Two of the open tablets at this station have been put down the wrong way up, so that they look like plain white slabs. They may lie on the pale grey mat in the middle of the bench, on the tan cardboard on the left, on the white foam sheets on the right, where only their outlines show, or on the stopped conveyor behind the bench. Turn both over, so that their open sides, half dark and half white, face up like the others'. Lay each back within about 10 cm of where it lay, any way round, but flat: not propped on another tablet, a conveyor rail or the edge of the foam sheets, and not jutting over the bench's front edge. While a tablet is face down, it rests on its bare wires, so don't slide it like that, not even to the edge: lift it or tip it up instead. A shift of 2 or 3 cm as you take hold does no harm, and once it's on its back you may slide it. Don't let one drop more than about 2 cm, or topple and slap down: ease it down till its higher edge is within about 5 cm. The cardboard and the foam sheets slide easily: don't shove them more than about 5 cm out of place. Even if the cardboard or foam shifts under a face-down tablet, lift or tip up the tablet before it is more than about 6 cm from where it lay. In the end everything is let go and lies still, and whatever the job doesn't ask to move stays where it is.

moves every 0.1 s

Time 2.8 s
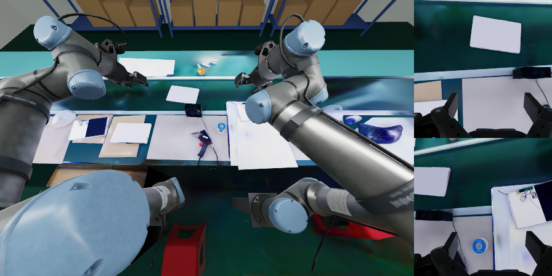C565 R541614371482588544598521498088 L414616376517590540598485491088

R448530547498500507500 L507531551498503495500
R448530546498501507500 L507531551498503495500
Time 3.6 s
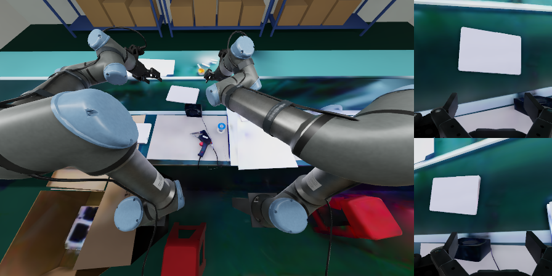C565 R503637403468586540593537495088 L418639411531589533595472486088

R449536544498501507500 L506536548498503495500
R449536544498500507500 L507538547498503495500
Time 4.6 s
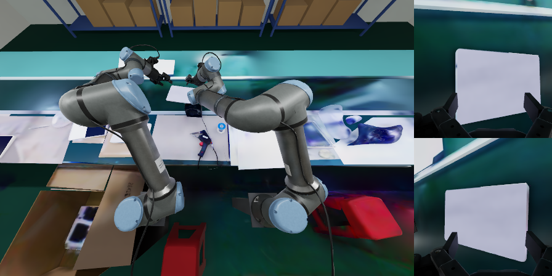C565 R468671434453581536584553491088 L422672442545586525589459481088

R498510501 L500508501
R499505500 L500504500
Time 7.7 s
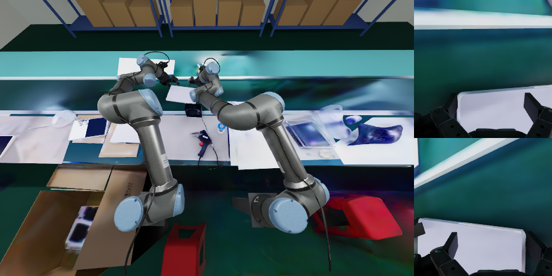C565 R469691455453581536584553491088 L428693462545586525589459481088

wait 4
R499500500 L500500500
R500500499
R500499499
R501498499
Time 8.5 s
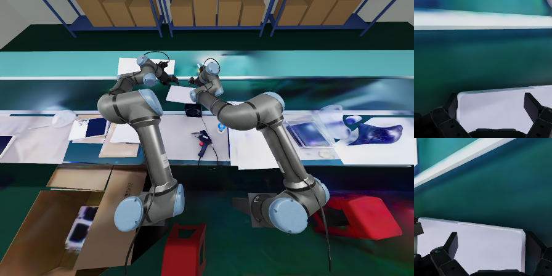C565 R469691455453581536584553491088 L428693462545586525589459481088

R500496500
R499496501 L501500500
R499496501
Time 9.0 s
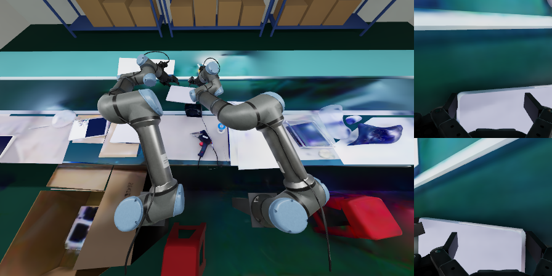C565 R468691455453581536584553491088 L428693462545586525589459481088

R499495500 L502497500
R499490500 L501493500
R498486500 L501488500
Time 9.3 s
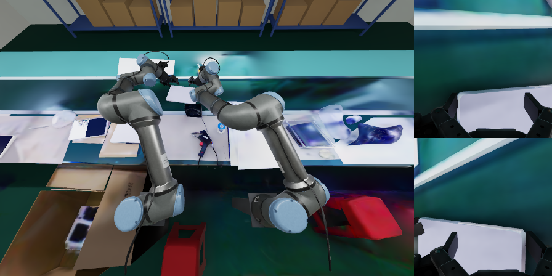C565 R469690455454581536584553490088 L428692462545586525589459482088

R498483500 L501486500
R498484499 L501486500
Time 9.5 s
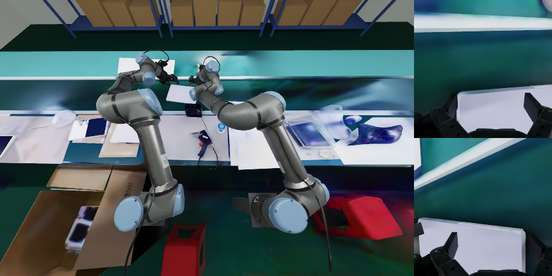C565 R469688455454581536585553490088 L428690462545586525589459482088

R498488499 L501491500
R498492500 L501495500
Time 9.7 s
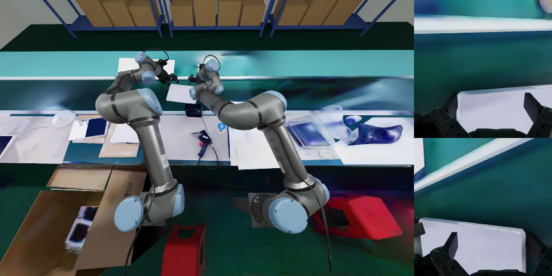C565 R469686455454581536584553491088 L428689462545586525589459482088

R498496500 L501498500
R498496500 L501498500
R498497500 L501498500
R498497500
R498497500
R498497500
R498497500
R498497500
R498497500
R498497500
R498497500
R498502500 L501503501
R498507501 L501508501
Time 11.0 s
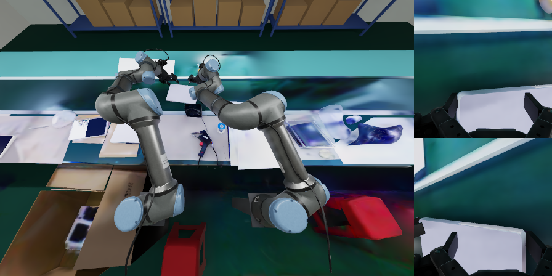C565 R469687455454581536584553491088 L428689462545586525589459481088

R498510501 L501511501
R498510501 L501512501
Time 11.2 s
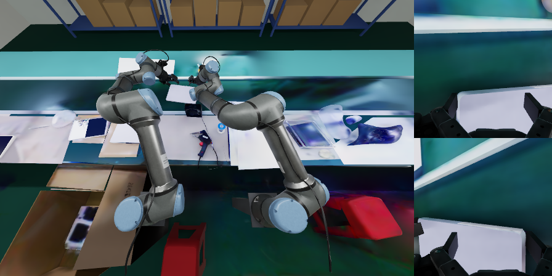C565 R468689455454581536584553491088 L428690462545586525589459481088

R499506500 L501510500
R499504500 L501508500
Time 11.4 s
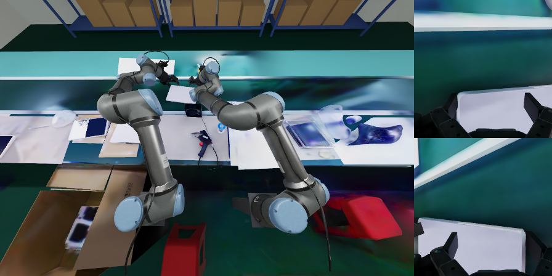C565 R468690455454581536584553491088 L428692462545586525589459481088

R501500500 L499504500
R503500499 L498503500
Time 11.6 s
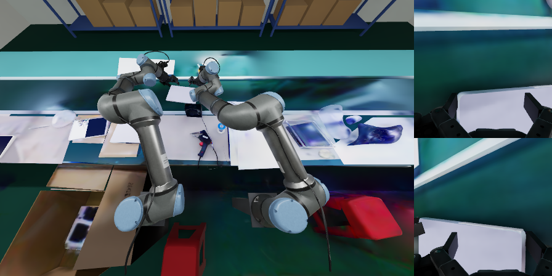C565 R469691455453581536584553491088 L428692462545586525589459481088

R503500499 L498502500
R502498500 L497503501
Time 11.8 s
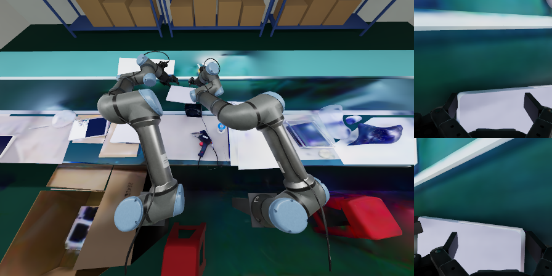C565 R469691454453581536584553491088 L428693462545586525589459481088

R501496502 L498503501
R499496502 L500502500
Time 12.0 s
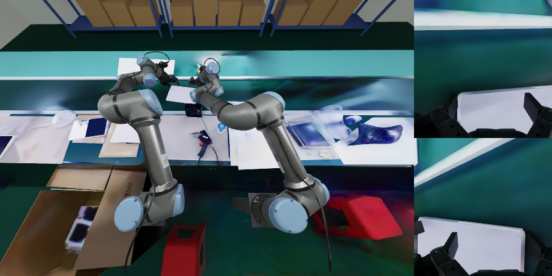C565 R469691455453581536584553491088 L428693463545586525589459481088

R498497502
R498499501 L502501499
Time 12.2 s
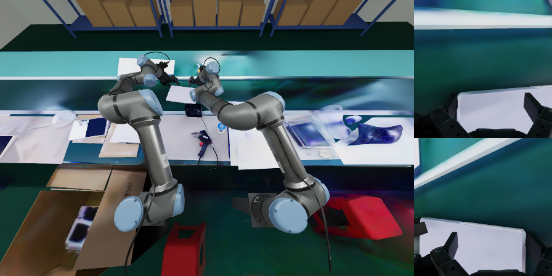C565 R469690455453581536584553491088 L428693462545586525589459481088

R498501500
R498502499
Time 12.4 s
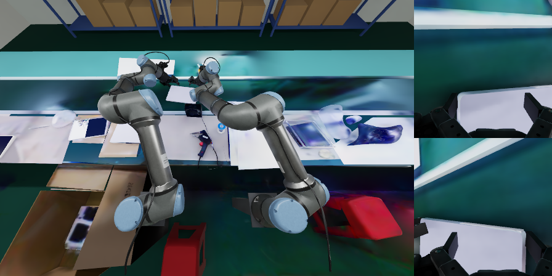C565 R469690455453581536584553491088 L428693462545586525589459481088

R498501499
R498501499
R498501499
R498501499
R498501499
R498501499
R498501499
R498501499
R498501499
R498501499
R498501499
R498499499 L501497500
R498497499 L501496500
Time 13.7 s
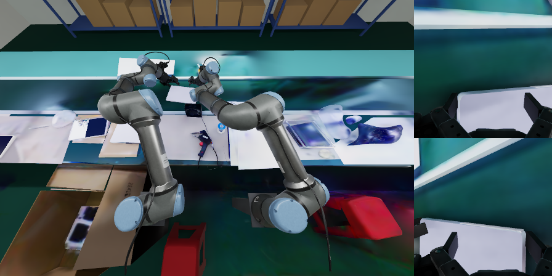C565 R469690455453581536584553491088 L428693462545586525589459481088

R498493499 L501491500
R498489499 L501488500
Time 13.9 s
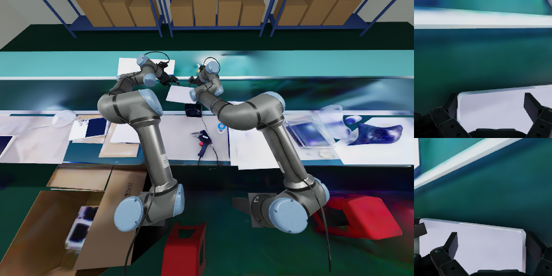C565 R469689455454581536584553491088 L428692462545586525589459482088

R498486499 L501486500
R498486499 L501487500
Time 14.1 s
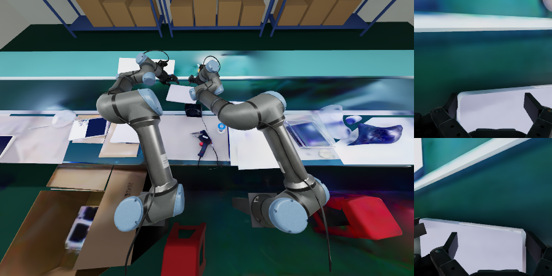C565 R469687455453581536584553491088 L428690462545586525589459481088

R498490499 L501492500
R498495499 L501495500
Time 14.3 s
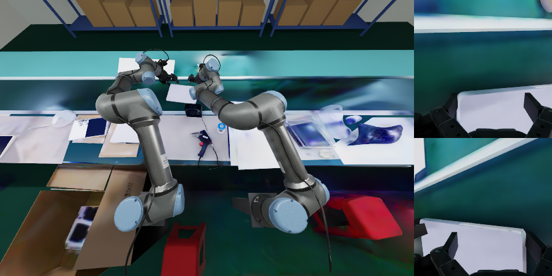C565 R469686455453581536584553491088 L428689462545586525589459482088

R498498499 L501497500
R498498499 L501497500
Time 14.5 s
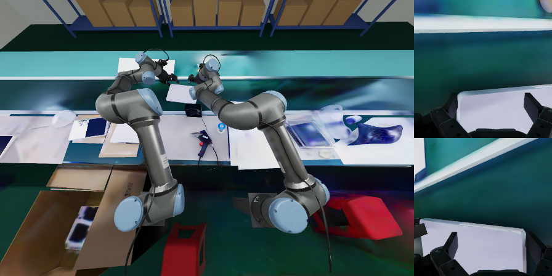C565 R469686455453581536584553491088 L428689462545586525589459482088

R498498499 L501498500
R498498499
R498498499
R498498499 L501498501
R498498499 L501498501
R498498499
R498498499
R498498499
R498499500
R498497499 L501497500
R498495499 L501495500
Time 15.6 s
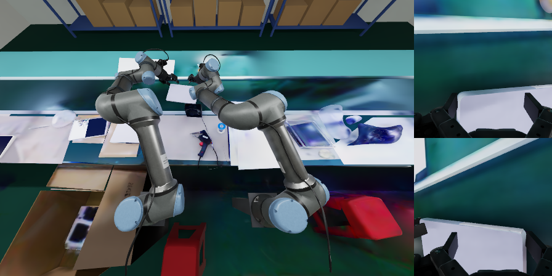C565 R469685455453581536584553491088 L428688462545586525589459481088

R498489497499500501500 L501489498
R497484497 L500484497501501499500
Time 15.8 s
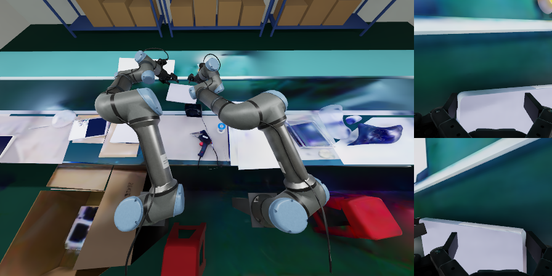C565 R469684454453581536584553490088 L428687462545586525589459481088

R497476494498500501500 L500476494506501498500
R497472493497500501500 L500472492511501497500
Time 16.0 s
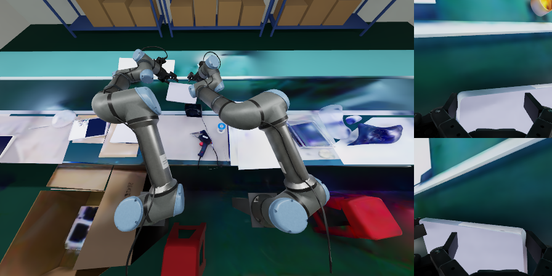C565 R469680454453581535584553489088 L428683461546584528588458479088

R497470492496500501500 L499469490517500497500
R497472492495500502500 L499469491520500497500
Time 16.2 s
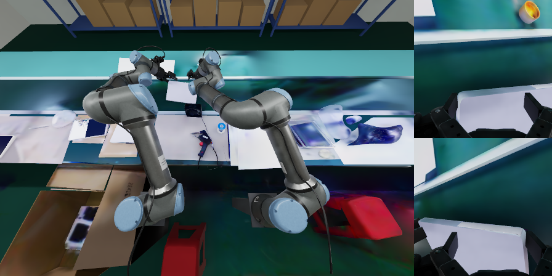C565 R468675452453582533584553488088 L428677459547580537588460475088

R499474496494500502500 L502472493522500496500
R502475499494500502500 L504474496522500495500
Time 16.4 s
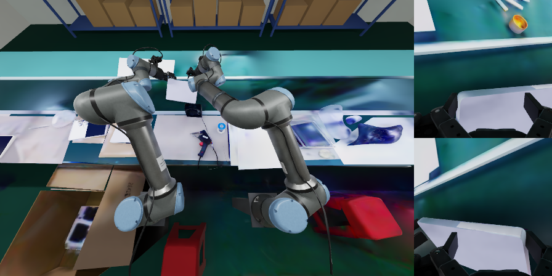C565 R468670451452583530583554486088 L428672458549573548587462469088

R505477504494499501500 L507477500521500495500
R506482505494499501500 L508478502520500496500
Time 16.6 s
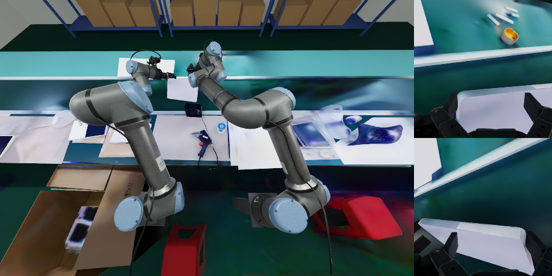C565 R470666452452583526583553484088 L429668458551565557586464464088

R507483507498499501500 L510480505512500498500
R507486507502500500500 L510483507503500499500
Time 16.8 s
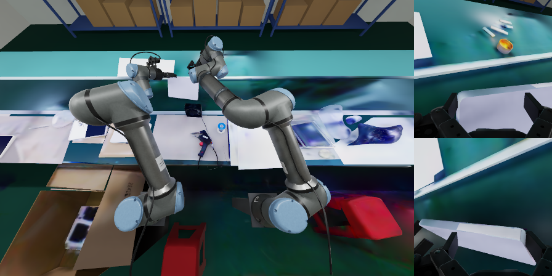C565 R471664453451584525583554483088 L430665459551560561586465462088

R508488507508500499500 L511487510490500501500
R508485508511500498500 L511488511483500503500
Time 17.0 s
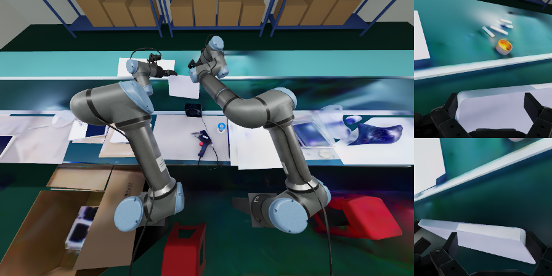C565 R473661455452583529583554486088 L432663460551564557586463465088

R508486506513500498500 L512488511480501504500
R507486506514500497500 L511488511481501504500
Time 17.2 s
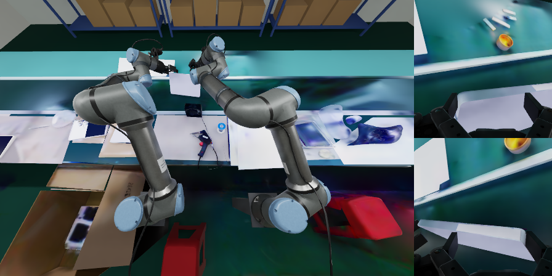C565 R474659456453581536584553490088 L434661462549572548587461469088

R508486506516500497500 L512490511489500502500
R509484508517500497500 L513490511496500501500
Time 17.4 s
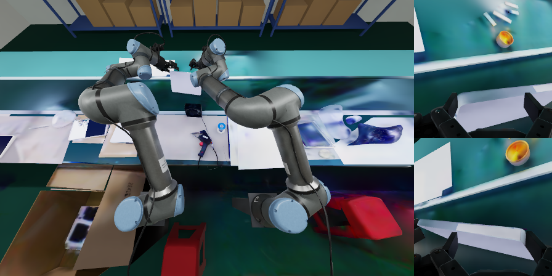C565 R476657457455577544585552495088 L435659464548576543587460472088

R510486508518499497500 L514491510508500498500
R511488508519499497500 L515491511514500497500
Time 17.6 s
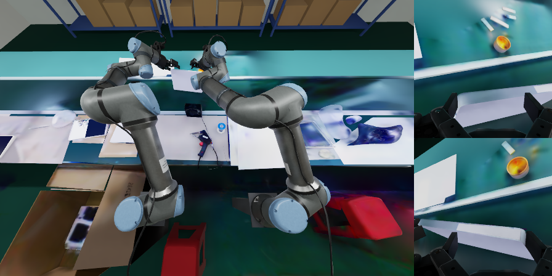C565 R478655459456573552586551501088 L438657467549573547587461470088

R511492505519500496500 L514495507518500496500
R509493503519500496500 L513493505518500497500
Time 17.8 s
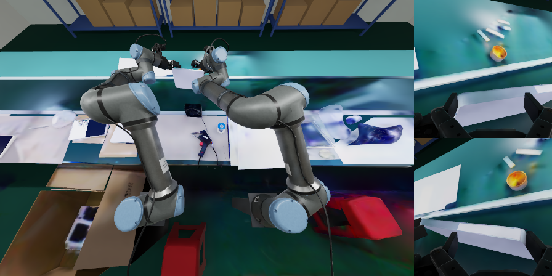C565 R480654460457567561587549507088 L440656468550566555586463466088

R508497500518500496500 L511497501518501497500
R506499499518499497500 L510498499518500496500
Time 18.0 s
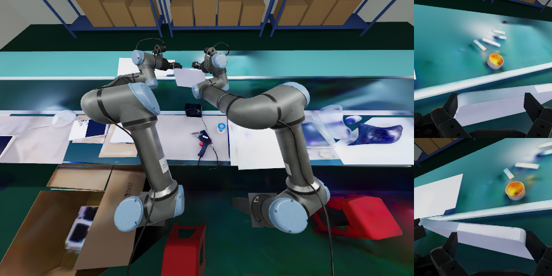C565 R482653460459561568588545513088 L442655468552559562586466461088

R504502494517500497500 L507502495517500496500
R502503492517500497500 L505506492517500496500
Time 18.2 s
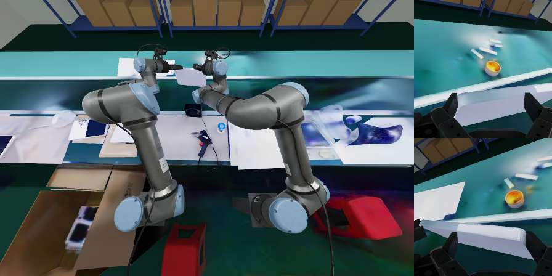C565 R483653460460553575589542517088 L443655467553550569585469458088

R499509486516500497500 L503509488516500497500
R498509485516499497500 L502510486516500497500
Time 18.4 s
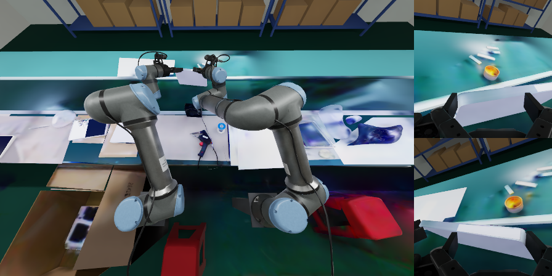C565 R484654458461548579589540521088 L443656466553544572585471455088

R495511478515499497500 L499510480515500497500
R494510475515499497500 L497509476515501497500
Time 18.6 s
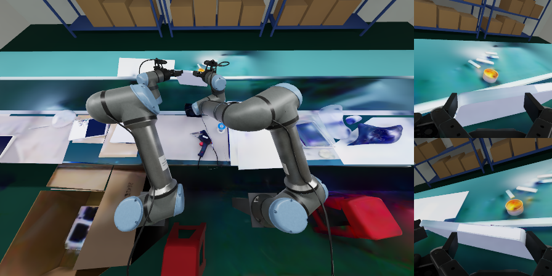C565 R483655454461539584590535526088 L443658462554534577584475452088

R492510471509500498500 L495509471509501497500
R492510471503500499500 L495510471504501498500
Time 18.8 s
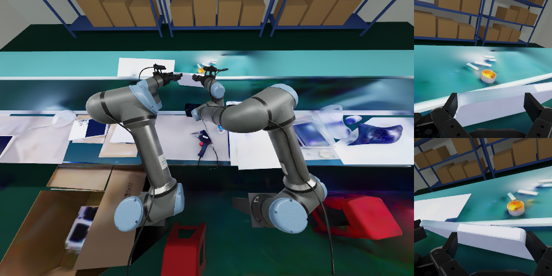C565 R482657449462534586591532527088 L442660457555528579584477450088

R493510472488500502500 L496510471494500501500
R493506474479499504500 L496507473487500503500
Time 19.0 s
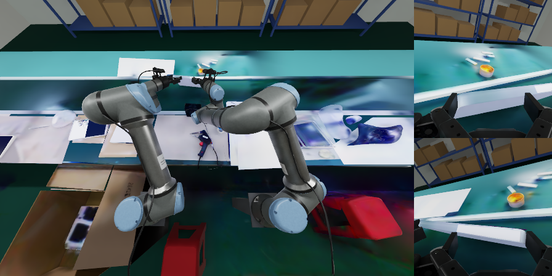C565 R481659444462540583590535524088 L441662451555532577584475451088

R493507475471499506500 L496508474482500504500
R493508476471499506500 L496509475481500503500
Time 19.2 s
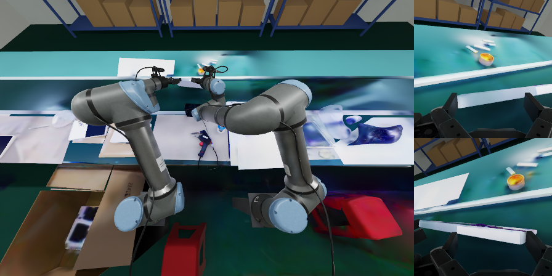C565 R481661440460553575589542518088 L440663447554542573584471454088

R494512477471500506500 L496513475482500503500
R494514477472500506500 L496514475482500503500
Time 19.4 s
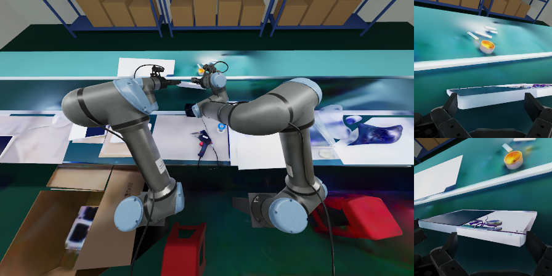C565 R480664435458565564588547509088 L440666442553551568585468458088

R494516479475500505500 L497517476484501503500
R494517479477500505500 L497518478485500503500
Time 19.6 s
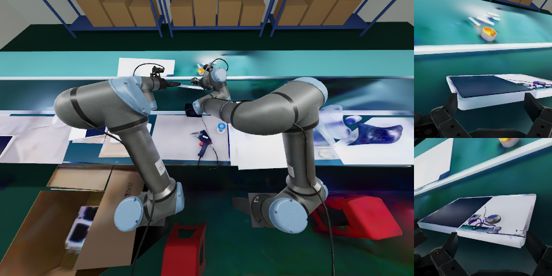C565 R479667432456573553586550501088 L439669438552559562585465461088

R495519481480500504500 L497521480488500503500
R495520482482500505500 L497523481489500502500
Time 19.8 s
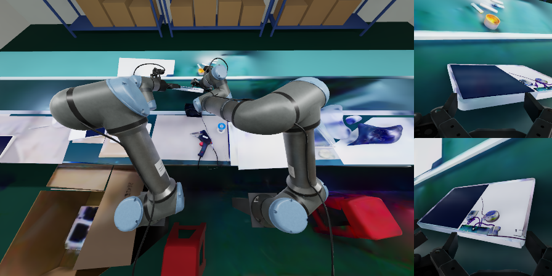C565 R478670428455578543585552495088 L438672435551564558586464464088

R496524485485500504500 L498525482490501502500
R496528485486500503500 L498526484491500501500
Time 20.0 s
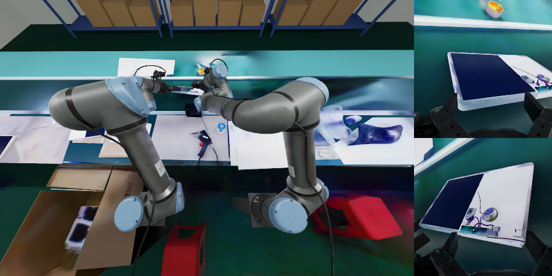C565 R478675425453581536584553490088 L438677432550568553586463466088

R496527488489499502500 L499525487493500501500
R497526490492499502500 L499525489495500500500
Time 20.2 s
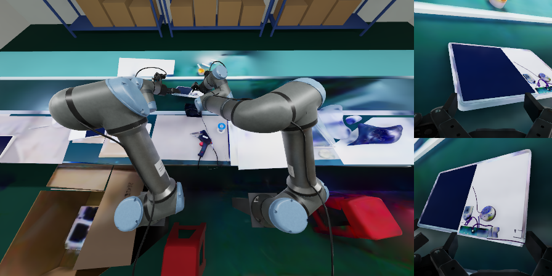C565 R478679423452582530583553486088 L437681430550570551587462468088

R497523493495500501500 L500524491496500500500
R498521494496500501500 L500523493
